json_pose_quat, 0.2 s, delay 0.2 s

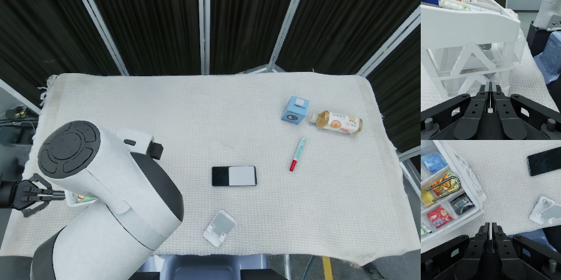R 332 111 291, 1 1 -100, -26 -97 -1, 5. L 345 404 142, 2 -88 -48, -100 -2 0, 1. Camera 243 -39 851, 36 -1 -93, -2 -100 1
{"right": {"position": [0.332, 0.111, 0.291], "rotation": [0.006, -0.992, 0.129, -0.006], "gripper": 0.005}, "left": {"position": [0.345, 0.404, 0.142], "rotation": [0.356, 0.616, -0.601, 0.365], "gripper": 0.001}}

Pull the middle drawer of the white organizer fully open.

{"right": {"position": [0.336, 0.170, 0.252], "rotation": [-0.001, -0.998, 0.057, -0.001], "gripper": 0.000}, "left": {"position": [0.328, 0.391, 0.104], "rotation": [0.402, 0.586, -0.572, 0.409], "gripper": 0.000}}
